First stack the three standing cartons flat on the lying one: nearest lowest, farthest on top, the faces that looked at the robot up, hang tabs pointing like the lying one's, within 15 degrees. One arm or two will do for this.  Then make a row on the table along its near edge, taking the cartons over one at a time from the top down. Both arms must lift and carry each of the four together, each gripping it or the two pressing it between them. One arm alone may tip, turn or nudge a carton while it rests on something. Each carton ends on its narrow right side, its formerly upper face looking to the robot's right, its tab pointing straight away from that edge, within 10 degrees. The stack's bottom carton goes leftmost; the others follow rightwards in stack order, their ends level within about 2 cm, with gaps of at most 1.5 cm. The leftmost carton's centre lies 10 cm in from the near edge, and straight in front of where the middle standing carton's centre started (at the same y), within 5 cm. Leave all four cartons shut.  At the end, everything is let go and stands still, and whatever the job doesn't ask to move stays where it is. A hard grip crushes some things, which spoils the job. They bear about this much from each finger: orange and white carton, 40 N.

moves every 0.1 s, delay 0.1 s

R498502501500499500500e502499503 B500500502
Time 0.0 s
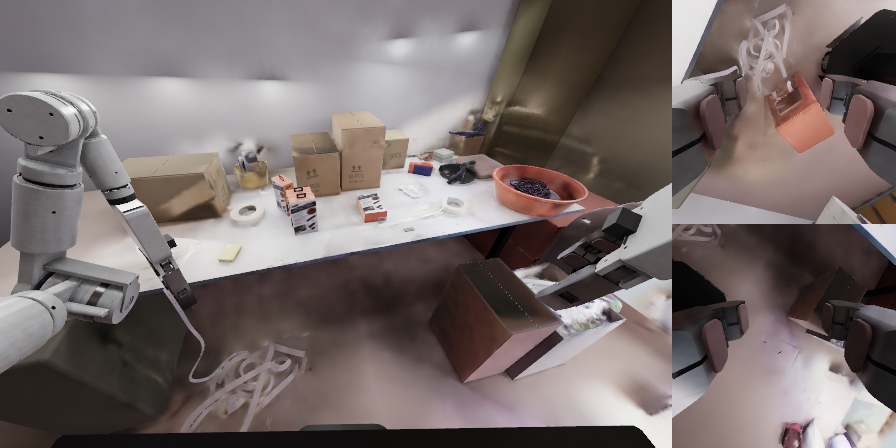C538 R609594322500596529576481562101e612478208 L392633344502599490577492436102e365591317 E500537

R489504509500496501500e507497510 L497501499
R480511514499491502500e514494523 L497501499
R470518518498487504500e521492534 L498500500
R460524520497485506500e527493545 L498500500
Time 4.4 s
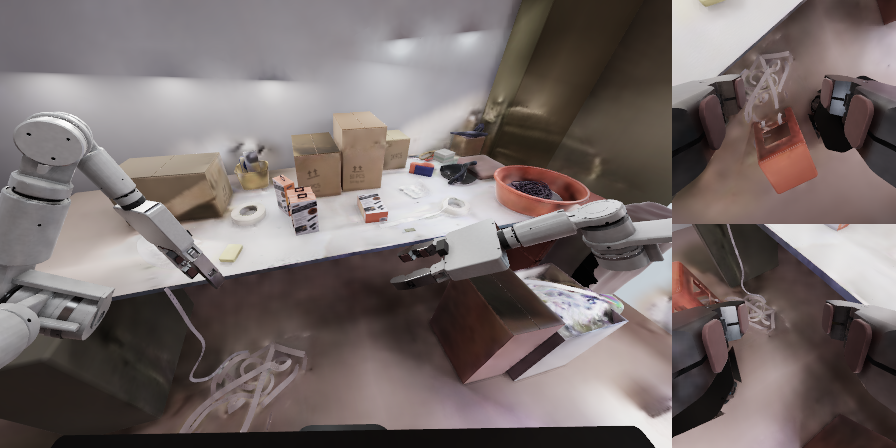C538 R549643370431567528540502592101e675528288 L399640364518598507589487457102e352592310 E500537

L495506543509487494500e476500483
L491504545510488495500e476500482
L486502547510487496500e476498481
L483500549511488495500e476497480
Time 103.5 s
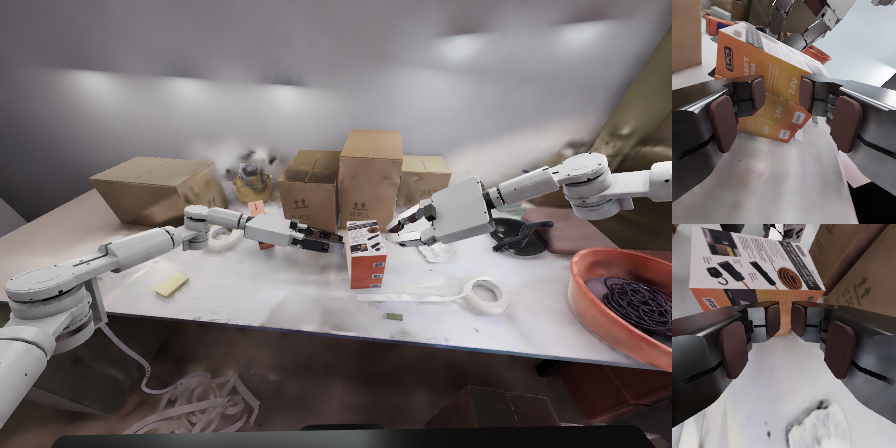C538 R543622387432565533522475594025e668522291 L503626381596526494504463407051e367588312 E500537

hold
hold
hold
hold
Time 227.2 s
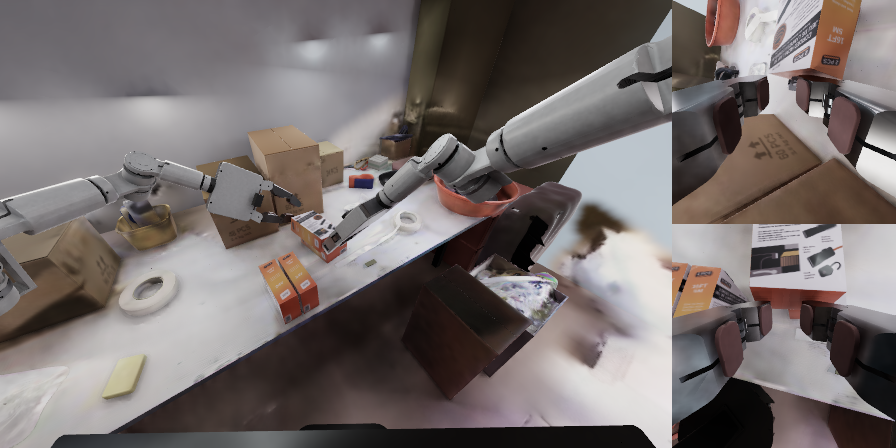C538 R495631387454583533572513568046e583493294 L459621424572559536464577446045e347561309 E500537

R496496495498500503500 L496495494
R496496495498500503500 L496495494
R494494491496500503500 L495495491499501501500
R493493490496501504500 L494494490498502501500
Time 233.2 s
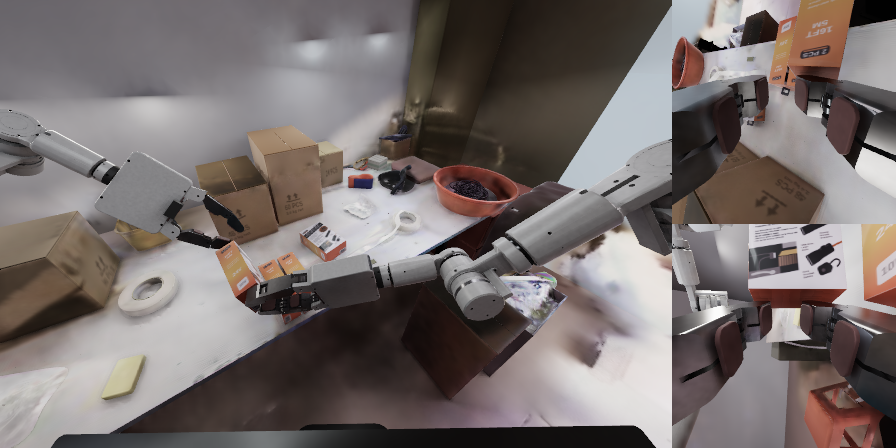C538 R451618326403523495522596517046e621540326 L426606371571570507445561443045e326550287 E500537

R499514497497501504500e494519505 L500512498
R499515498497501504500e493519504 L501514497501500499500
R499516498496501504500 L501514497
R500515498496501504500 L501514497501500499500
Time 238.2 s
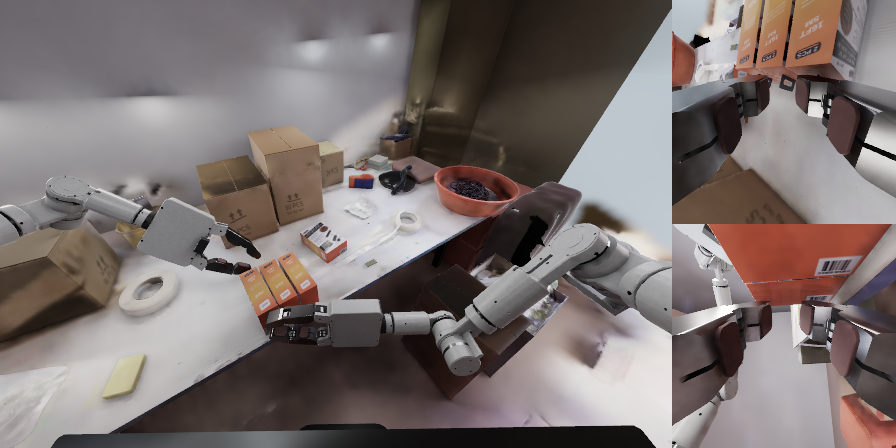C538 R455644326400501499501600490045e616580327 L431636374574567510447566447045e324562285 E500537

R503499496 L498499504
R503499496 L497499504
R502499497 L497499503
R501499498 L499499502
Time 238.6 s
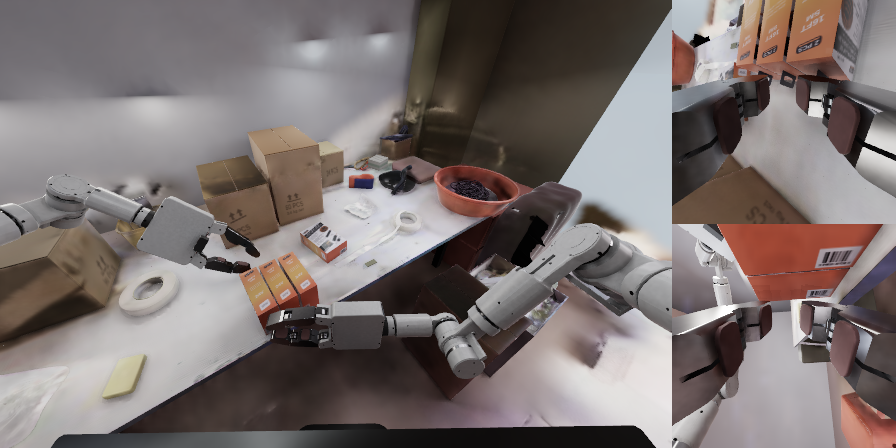C538 R456644324400500499500599490045e617580327 L430635375574567510447566446045e324562286 E500537

R502494498 L499495502
R502489498 L498489503
R501489499 L499489503
R501495499 L500495501
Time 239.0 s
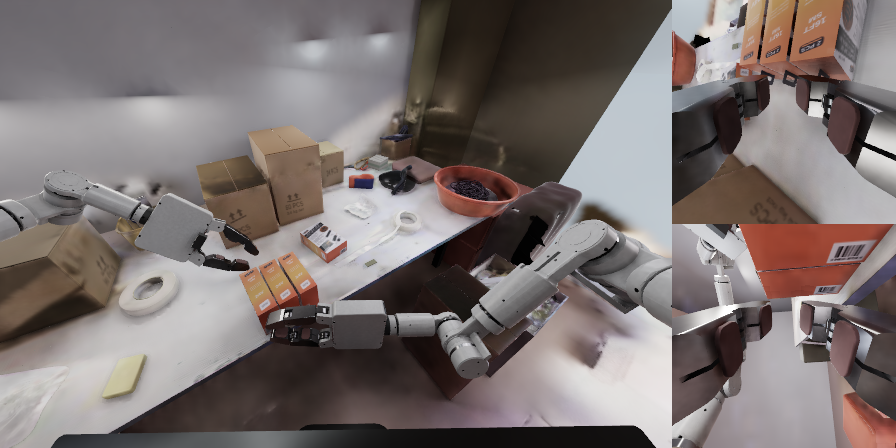C538 R457641323400500499500599490045e619578327 L429633376574567510447566447045e325561287 E500537

hold
hold
hold
R505499502502500497500 L501500504501499500500
R511499504504500495500 L502500508
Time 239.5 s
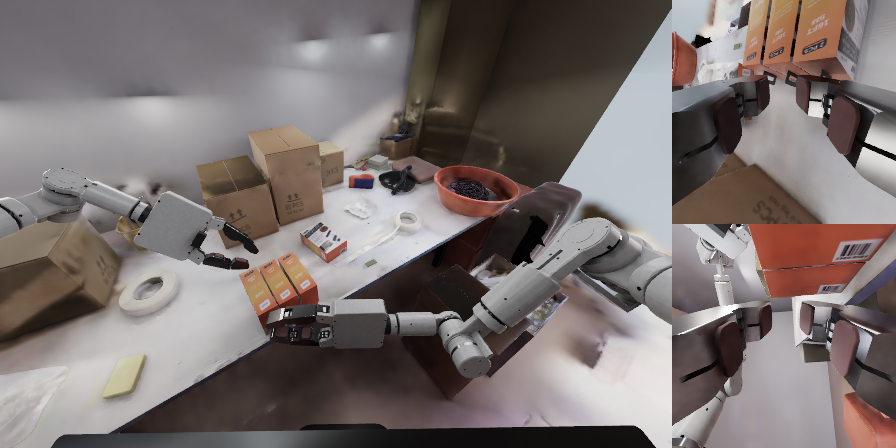C538 R457640323400501499501600490045e620575328 L430632376574567510447566447045e325560287 E500537

R514497506504500495500 L503500509501499500500
R514498505504499495500 L503501508
R514498505505499495500 L504501508501499499500
R510499504504500496500 L503501507
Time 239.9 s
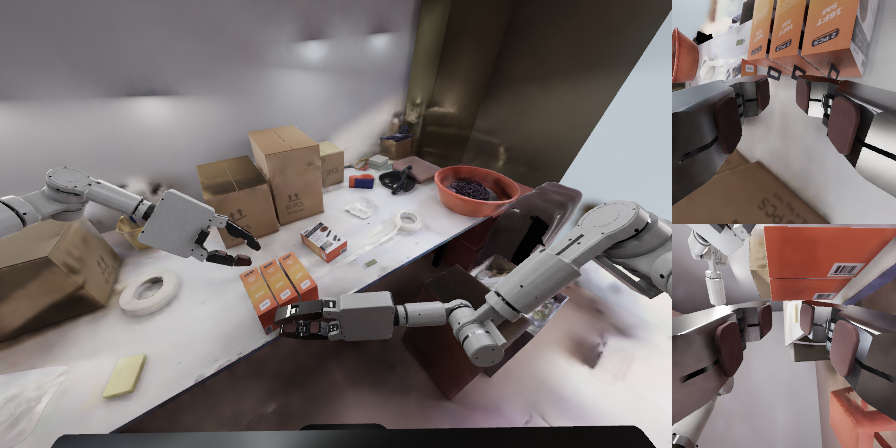C538 R463639325400509499509600497045e624566328 L431632380574566512448567447045e326560288 E500537

R510498505503500496500 L502502506
R512498505504500496500 L503501507501499500500
R513498506505499496500 L503502508
R513498506504499496500 L503502508501499500500
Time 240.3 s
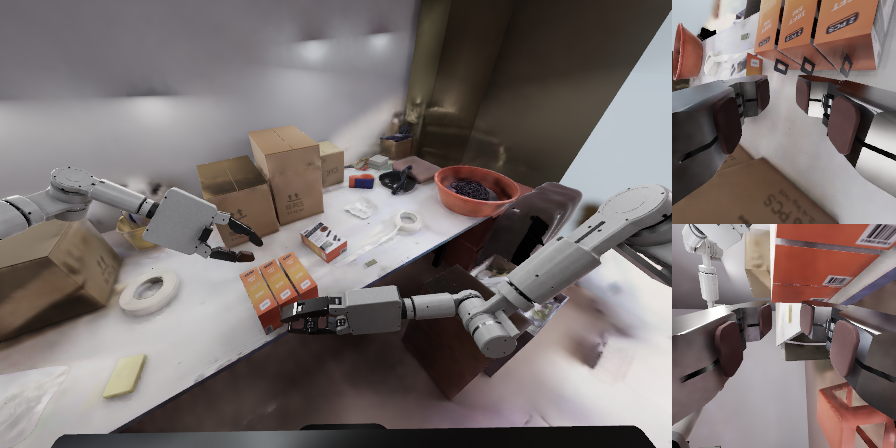C538 R467639327401515499515599503045e627558327 L432632383574566514450568447045e327561289 E500537

R514497507504500495500 L503502508
R511498505504500496500e500477497 L503501507500499500500
R510498506504499496500e498478497 L503501507
R511499506505499495500 L504501507501499500500
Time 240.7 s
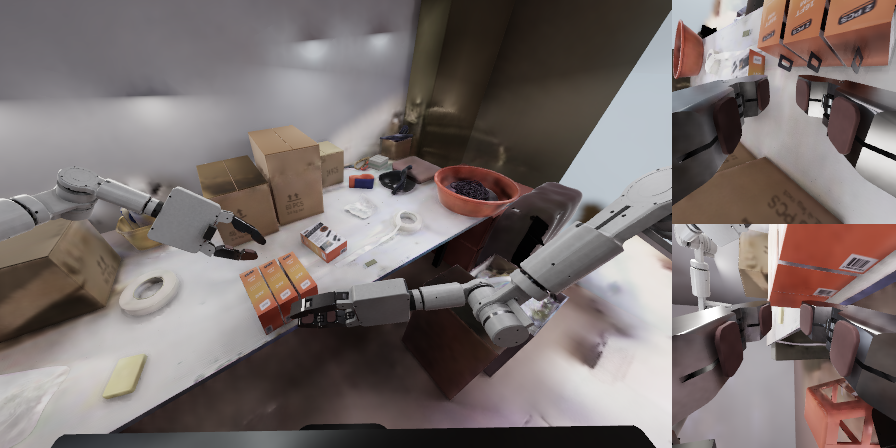C538 R473638330402522499521597509045e629549325 L433632386574566515450569447045e328561291 E500537

R512497507505500496500 L504501508
R513497506505499496500 L503502508501499499500
R513498507505499495500 L504502508
R510499506503500496500 L503502506501499500500
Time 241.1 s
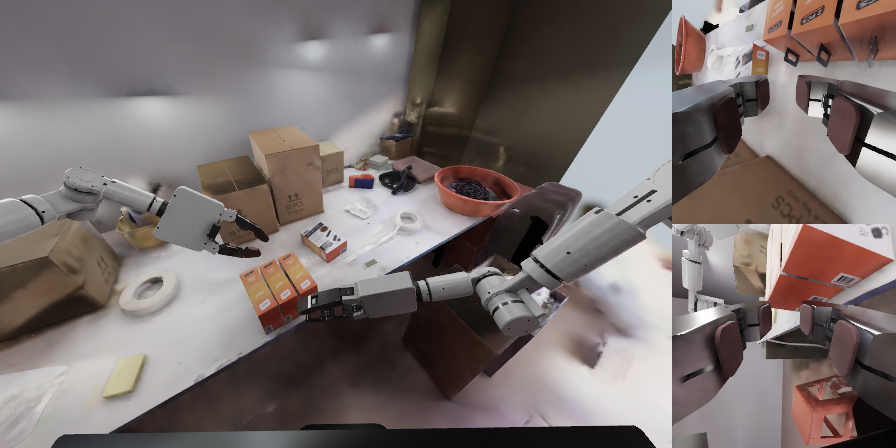C538 R478637332404528500527595517045e631541323 L435633390574565517451569447045e329561292 E500537

R508498506503500497500 L503502506
R510498507505499496500e496478494 L503502507501499500500
R512498509505499495500e495475493 L504501508501498499500
R512498509505499494500 L504501508
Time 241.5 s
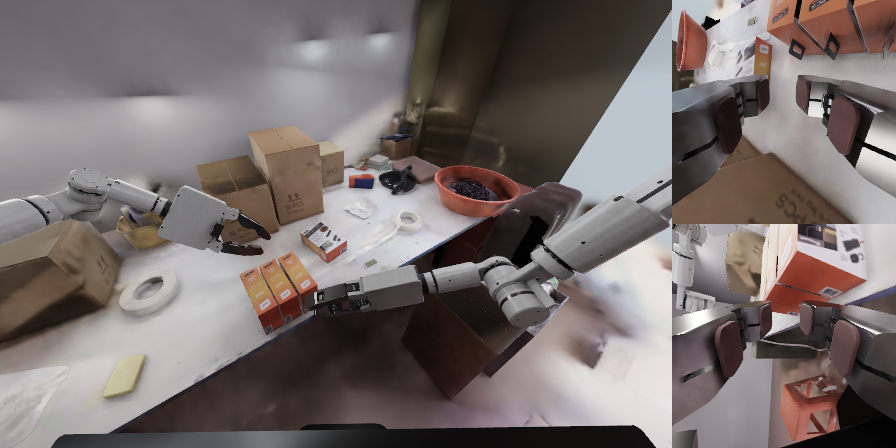C538 R482637336406534501533592523045e631533320 L436633393574565520453570447045e330562293 E500537

R511497509506500495500 L504502507
R507498506504500497500 L503502505
R507499506503500497500 L502502506501499500500
R509500508504499495500 L503502508
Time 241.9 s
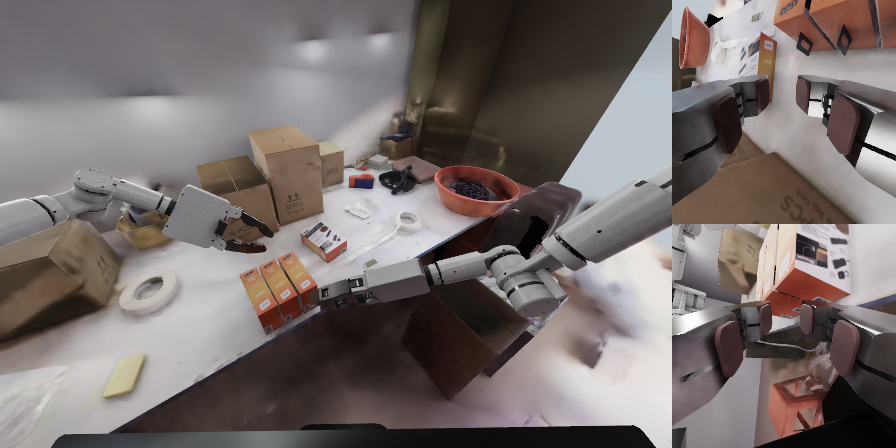C538 R486636338408540503539588529046e631525317 L437633396574564521454571447045e331562295 E500537

R510499510505499494500e493480492 L504501509501498500500
R510499511506499495500 L505502509
R510499510505499495500 L504502508501499499500
R507500506503500497500 L503502505
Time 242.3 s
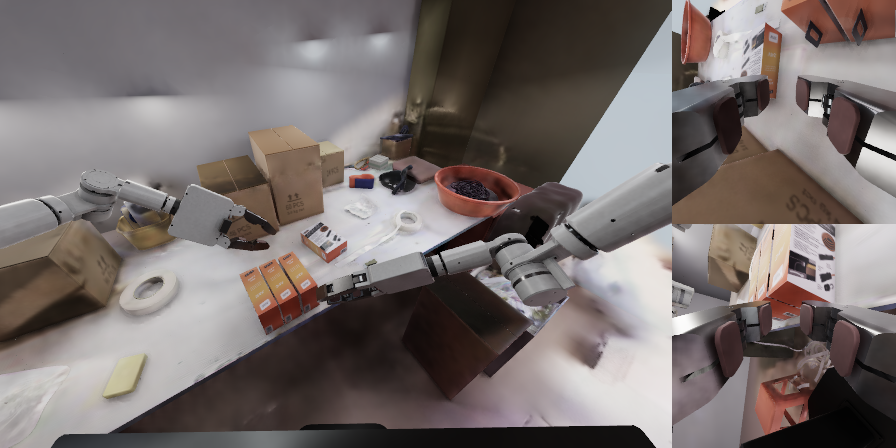C538 R490636342411546504545582535046e630519314 L439634400574564523455572447045e332562296 E500537

R506500506504500497500 L502502505
R507501509504500495500e490484493 L503501508501499500500
R508500511505499494500e487481491 L504502509
R508500511506499494500 L504502508501499500500
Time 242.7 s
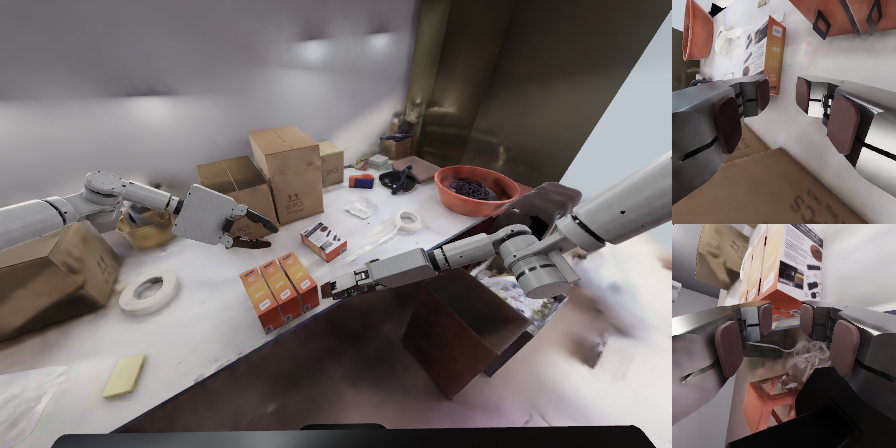C538 R493636345414551507549577540046e628513311 L440635403574563525456573447045e333563297 E500537

R506500508504500496500 L503501506
R505500508503500496500 L503501506
R506501510504499495500 L504502508500499500500
R506501512505499494500 L504502509501498499500
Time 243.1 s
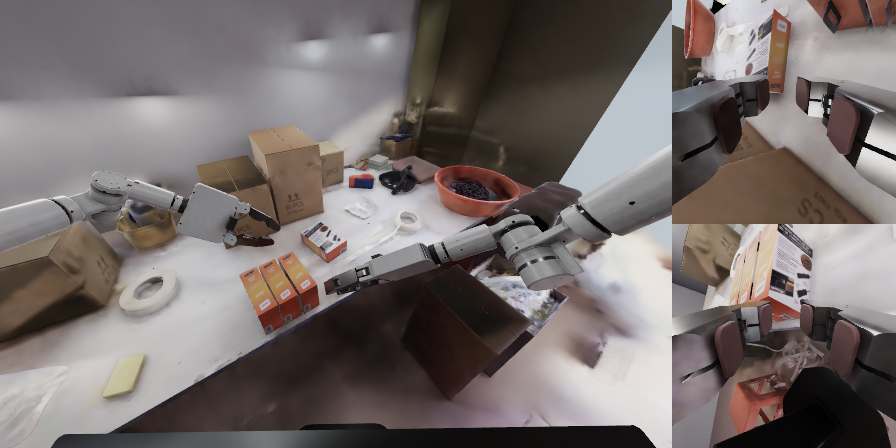C538 R496636349418557510554571545046e625508309 L442635406573563526457573447045e335564299 E500537

R507502512505500494500 L504502509
R504501508504500496500 L503502505
R503501508504499496500e487491495 L503501506501499500500
R505502511505499494500e484489494 L503501508
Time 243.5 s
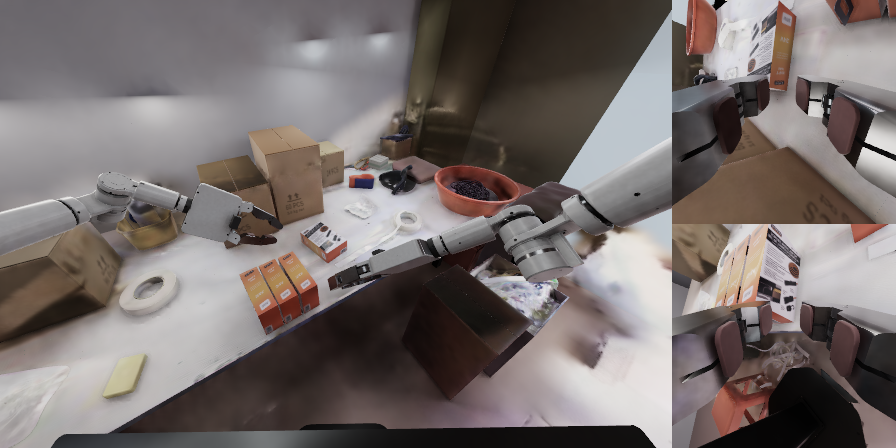C538 R498638354423562513559563550046e622504306 L443635409573562528458574447045e336564300 E500537

R506503513505499494500 L504502509501499500500
R505503513505500494500 L504502509
R503502509503500496500 L503501506500499500500
R502502507503499496500 L503502506501499500500
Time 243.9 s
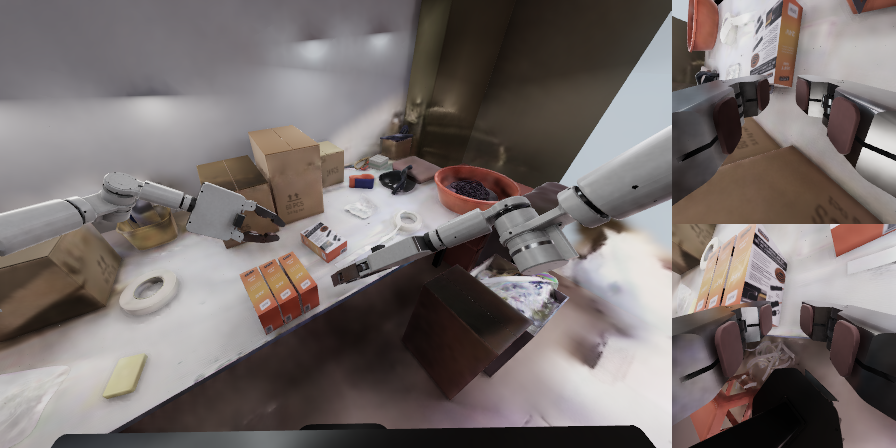C538 R501639359428567517564554555046e616500304 L444636413573561530459575447045e338565302 E500537

R503503511505499494500e483492495 L503502508501499499500
R503503513505500494500e480491494 L504502508501499499500
R504504512505500494500 L504502508
R503503509504499495500 L503501506500499500500
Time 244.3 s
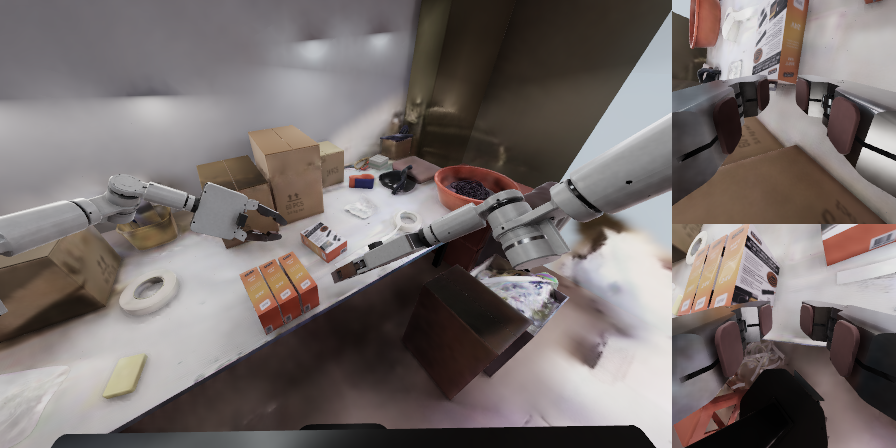C538 R502640363433571521567545558046e611497302 L446636416573560532461575447045e339566303 E500537

R502502510503499495500 L503501507
R502504512504500494500 L503502508501499500500
R502504513505499494500 L504502508501498500500
R501504511504499494500 L504502508
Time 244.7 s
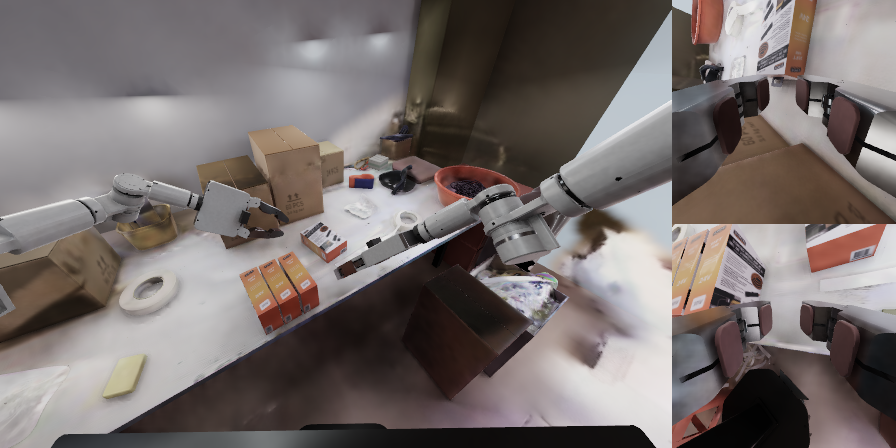C538 R503642368439575525570536561046e605496301 L447636420573560534462576447045e341566304 E500537

R502503511504500495500 L503501506501499499500
R501503510504499495500 L503502506
R502504511504499494500 L503502508
R502504512504500494500e477498495 L504502509501499500500
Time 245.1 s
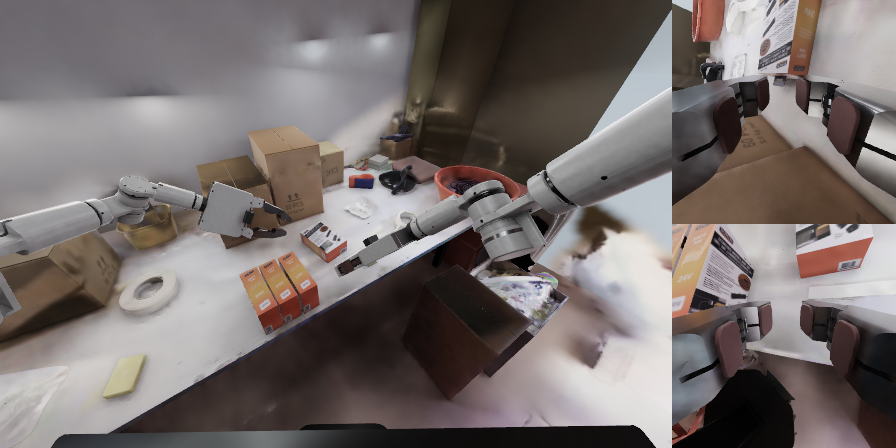C538 R504643373445578529572526564046e599495299 L448637422572559536463577447045e342567305 E500537

R501504511504499495500e478498495 L504502507
R502504511504499495500 L503502506501499500500
R501503506502500497500 L503501503
R500502505502500497500 L501501503
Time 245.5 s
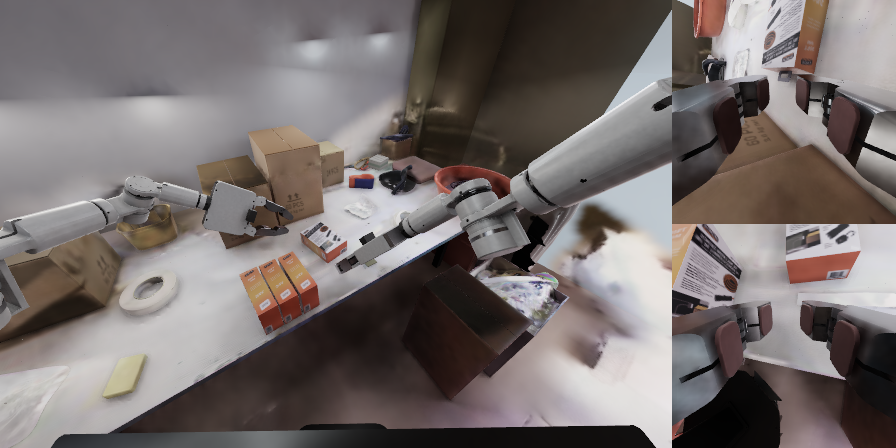C538 R505644378451580533573518566046e591494297 L450637425572559537464577448045e344568307 E500537

R502502507502500497500 L502501505
R502502507502499497500 L502501505501499500500
R501503507502499497500 L502501504
R501503506502500497500 L502501503
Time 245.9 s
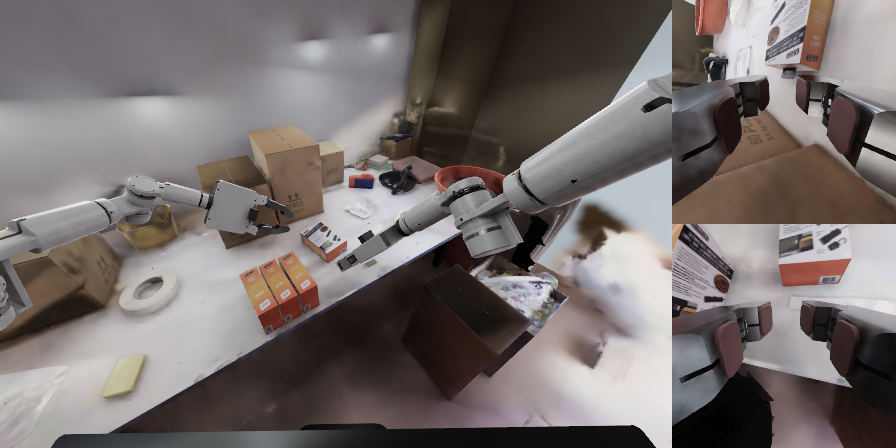C538 R506645381454581536573512567046e588494297 L451637427572558538464578448045e345568307 E500537

R501502505502500497500 L503501503
R501502504502499497500 L502501504500499499500
R501502505 L502502503
R501502504501500498500 L501502502
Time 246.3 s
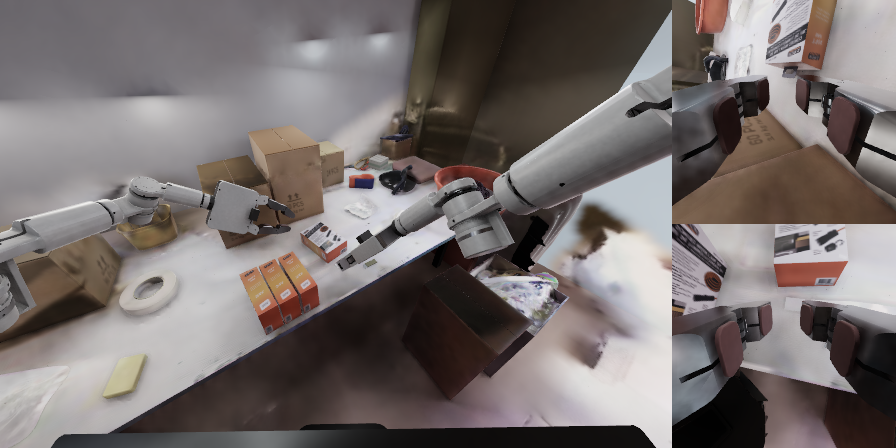C538 R506646383457582538573508567046e585494296 L451638429572558539465578448045e346569308 E500537

R501502504 L501501502
R500501502501500499500
R501501502 L501501501
R500501502501500498500e503502503 L501501502
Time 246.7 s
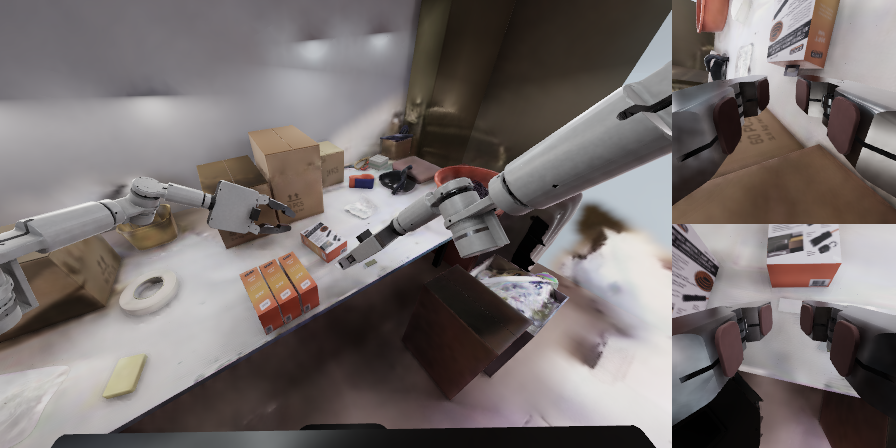C538 R507646385459582539574505567046e583495296 L451638430572558539466578448045e346569308 E500537

R500501503e506502504 L501501502501499500500
R499500502500500500500
R501501502501499499500 L501501500
R501501502 L500500502
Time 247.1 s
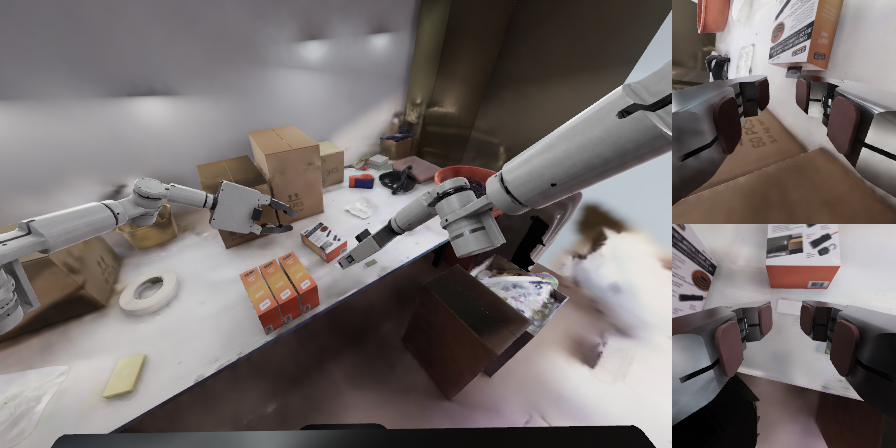C538 R507647385461583540574502568046e584495297 L453638430572557540466579449045e347569309 E500537

R501501502501500499500 L500500502
R501501503 L500501502
R501501502501500498500e507502505 L501501501
R501501502e508502506 L501501501
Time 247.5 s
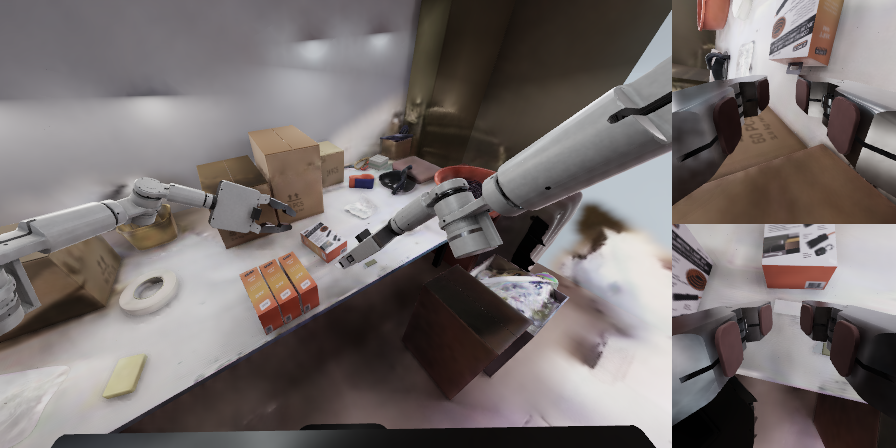C538 R508647387462583541573500568046e581495296 L452638431571557541466579448045e347569309 E500537

R499501501 L500501502
R501501502500499499500
R500501502 L501500501
Re489499494
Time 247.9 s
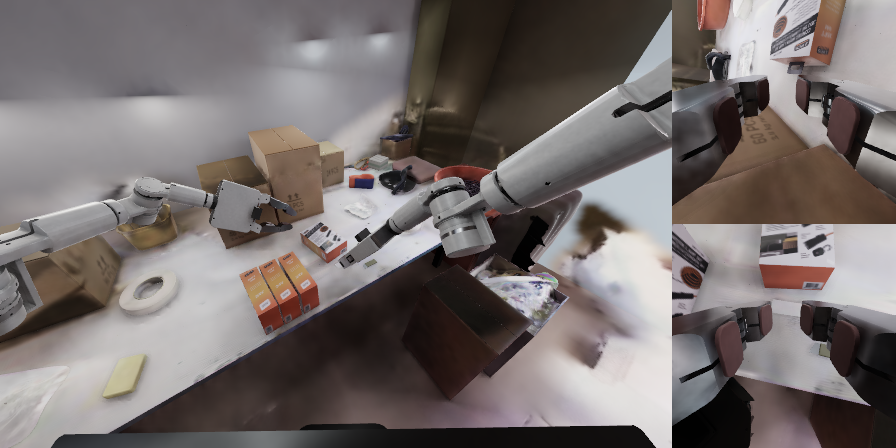C538 R507647387463583541573499568046e585496298 L452638432571557541466579448045e347570309 E500537

Re485497491
R497501496e488497492
R497500496e494498495
hold
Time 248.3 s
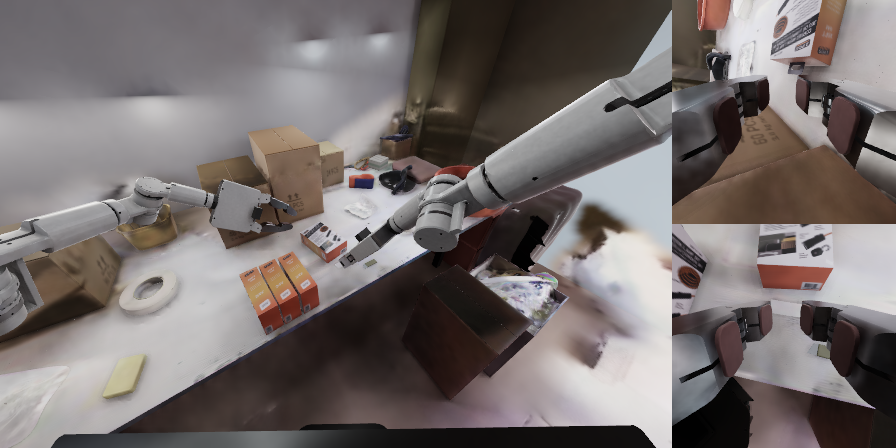C538 R508647388463583541573499568046e583496298 L452638432571557541466579448045e348570309 E500537

hold
hold
hold
R498501502498508501500e487500495 L502502501501499500500
R497501503495515503500e481500493 L504504503
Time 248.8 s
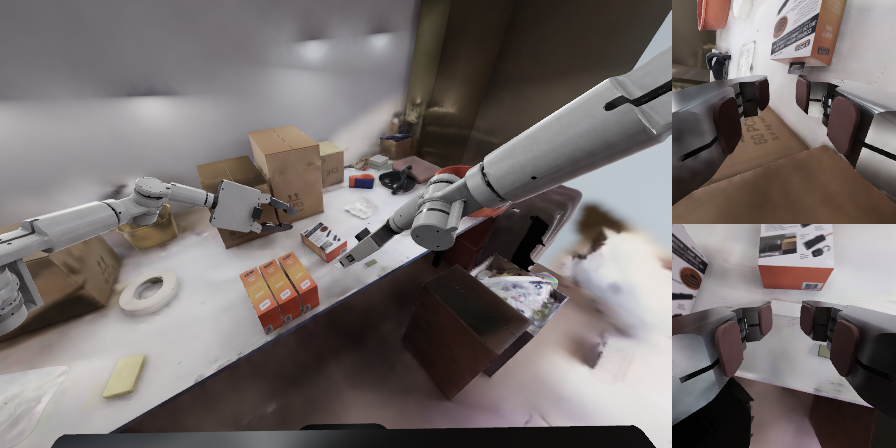C538 R508647388463583541575500566046e582496298 L453638432571557541467579449045e348570309 E500537

R494504505497506501500 L508507502
R492507508500497500500 L508508503
R493509508501495500500 L510509502
R494509508501495500500 L510508503
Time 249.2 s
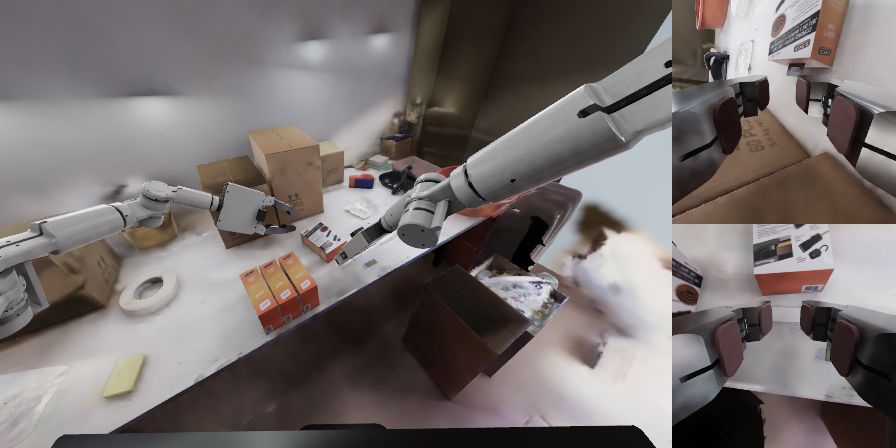C538 R505649390465584541579503562046e579499299 L456641433571557541467579449045e349571310 E500537

R493509509500495499500e518516520 L511509504
R493509509500495499500e520517522 L511509503500500501500
R495507506500496500500 L508506502
R498506502503499502500 L505503501
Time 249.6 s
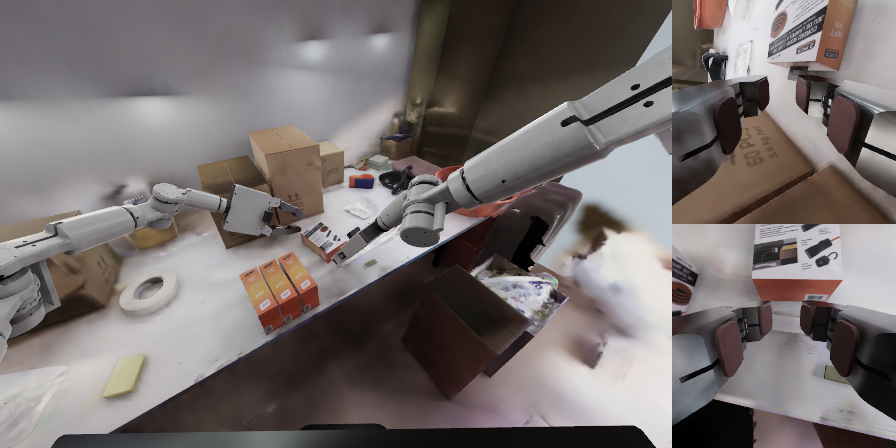C538 R502652394463584539574501568046e583504306 L460643434571557542466579449045e353573312 E500537

R498505502507500503500 L504503502499500500500
R501503505505499500500 L505503498
R498502507 L506502494
R495500506 L505500494
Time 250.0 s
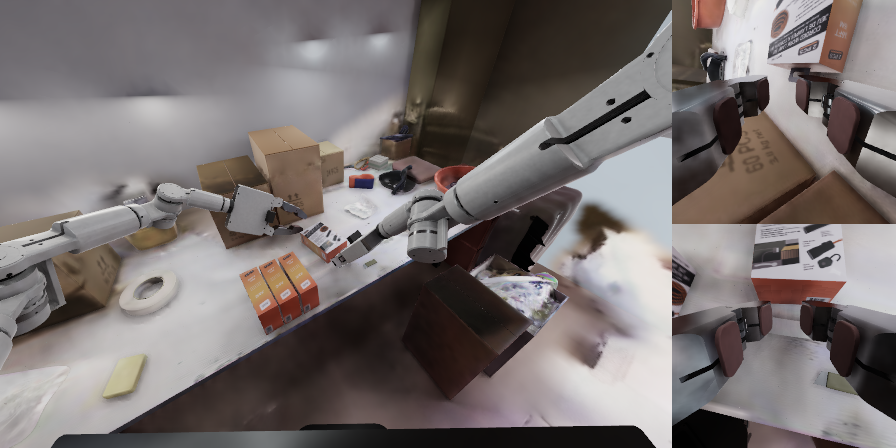C538 R501654395460581544573499568046e575504302 L463644434571557541466579449045e354573313 E500537

R496499504 L505500495
R495498505 L504500495
R495497505 L503500495
R497496503 L502498497
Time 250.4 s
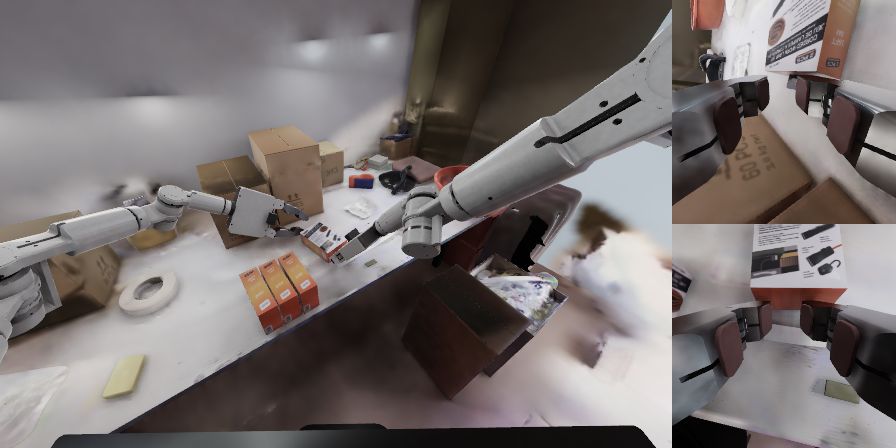C538 R499654397461581543573499568046e576505304 L463645433570558542466579449045e353572312 E500537

R499496501 L501497499
R500493500 L501493499
R500489500 L501490499
R499487501 L500488500
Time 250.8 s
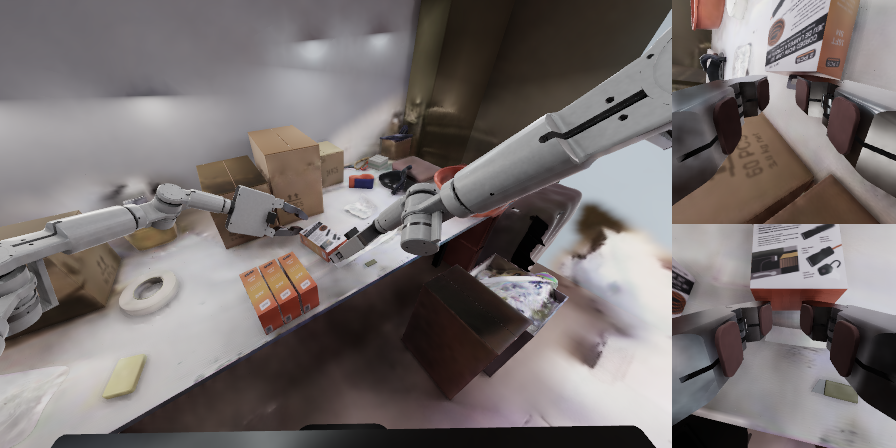C538 R499652397461581543573499568046e578505304 L463643433570558542466579449045e352571312 E500537

R499487501 L500488500
R499492501 L500493499
R499497501 L501497499
hold
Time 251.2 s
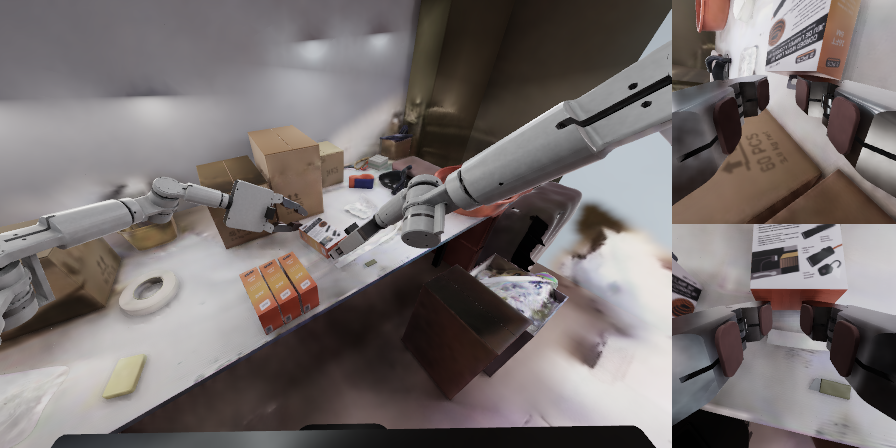C538 R499648397461581543573499568046e581503304 L463638433570557542466579449045e352568312 E500537

hold
hold
R497495497500501503500 L498496497498501500500
R494491494501501506500 L496492494
R495490493501501506500 L496489493499502500500
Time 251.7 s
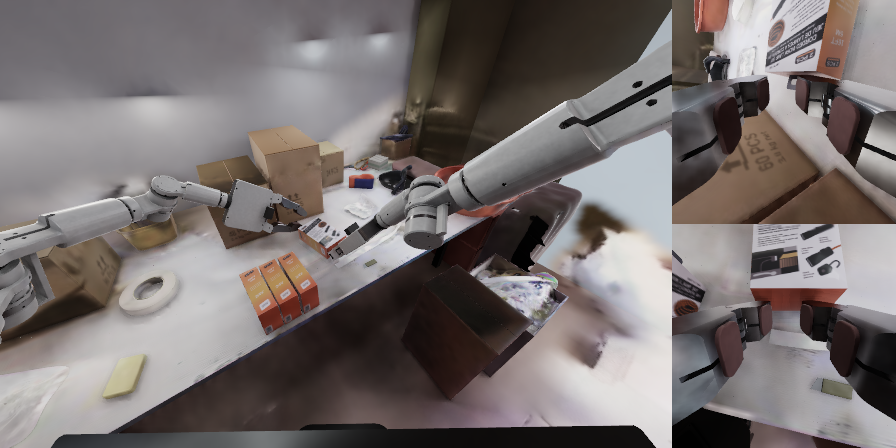C538 R498647396458580544573501568046e581502303 L462638432570558541465578448045e352568312 E500537

R495489492500501506500 L496489492498502500500
R494489493500501507500 L496490493498502500500
R494490493500501506500 L495490493
R495490493500501505500 L495489493498501500500
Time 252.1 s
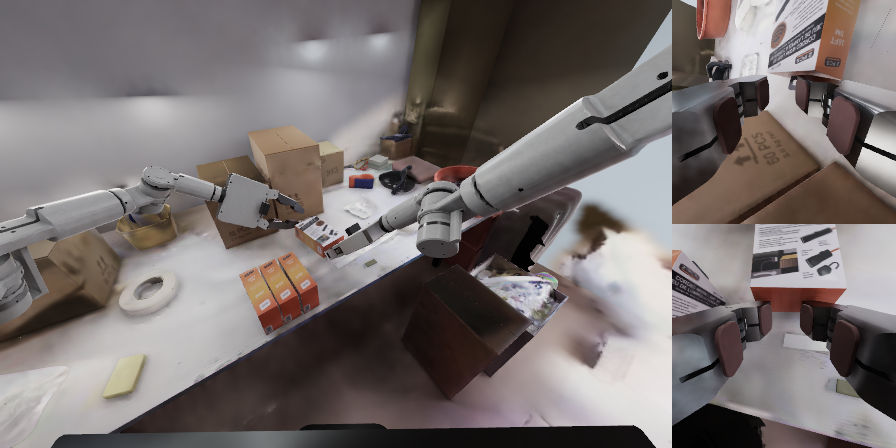C538 R496643393452576544574508567046e580499299 L460633429571559538463577448045e351564312 E500537

R494490493500501506500 L495488493
R495490493499501506500 L495488493499501500500
R495490493499501506500 L495489492
R494489494500501506500 L496489493498501500500
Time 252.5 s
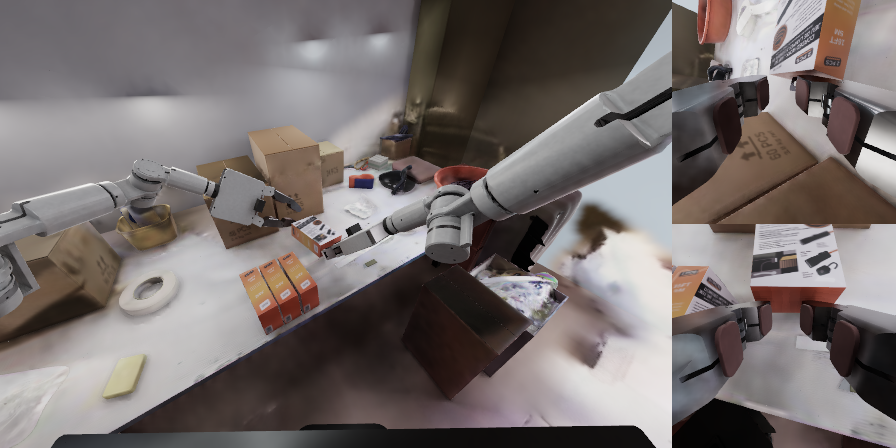C538 R493639389446572544574515566046e581497297 L458628426572560535462576447045e349561311 E500537

R494490493499501506500 L495490492
R494490493498501505500 L494490493499501501500
R494490493498501505500 L494489492498501501500
R494490493499501506500 L495489493
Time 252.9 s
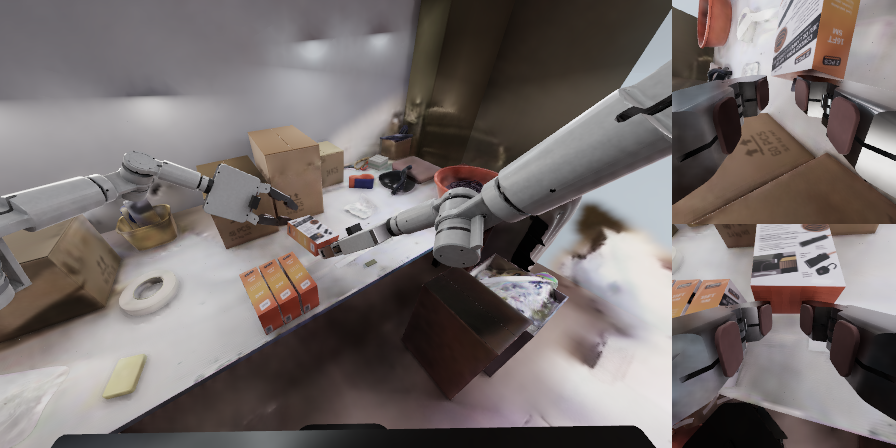C538 R491635386441568543573522565046e583495297 L456624423572561533461575446045e348558310 E500537

R494489493499501506500 L495490492
R494490493498501505500 L495490492498501500500
R494490494498501505500 L495490493
R493491494498501505500 L494490493
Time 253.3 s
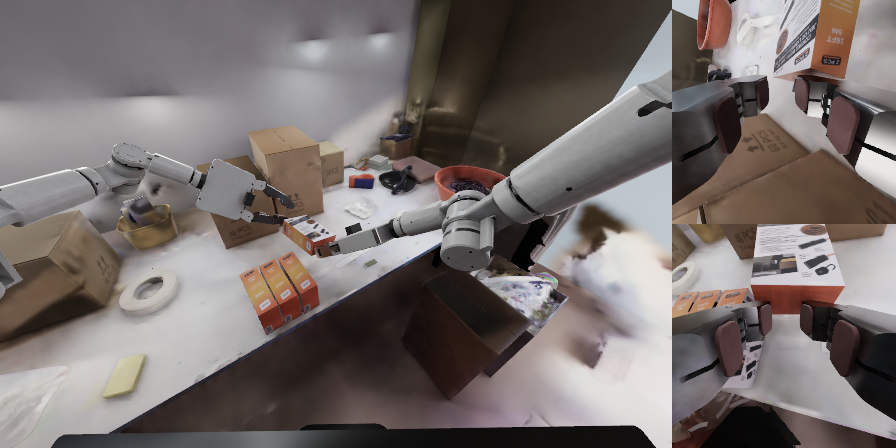C538 R488631383436564543572529564046e587494297 L453620420572562531460573445045e347556309 E500537

R493491493498501505500e505498499 L494491491498501500500
R493490492497501505500 L494490492
R493490492497501504500 L494490492499500501500
R493490493498500504500 L493491491498501501500
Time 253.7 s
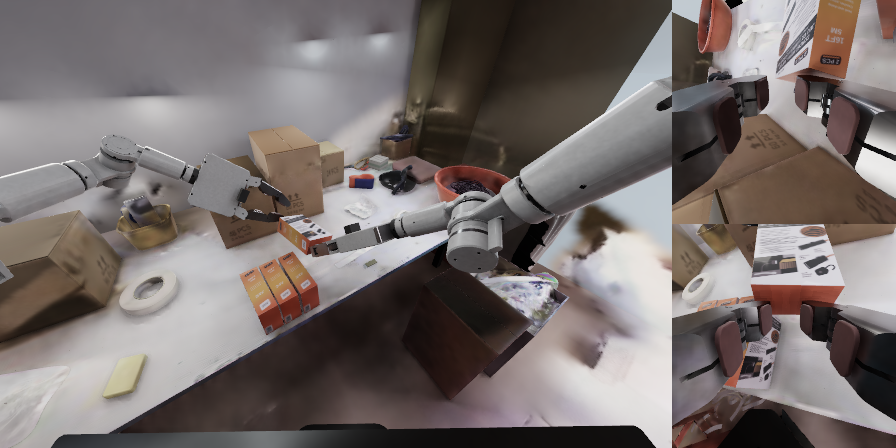C538 R485627379433561541570535562046e590494297 L451616416572563529459572444045e345553307 E500537

R493491493498500505500 L494491491
R493491493497501505500 L494490492
R494493494497501503500 L495492493498500500500
R494493494497501503500 L495493493
